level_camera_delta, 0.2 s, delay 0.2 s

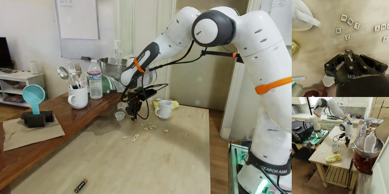R -50 489 900, 0 100 -1, -52 -1 -85, 17. Camera 517, 1 37 93, 100 -4 0

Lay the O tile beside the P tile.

R526486364500486499490
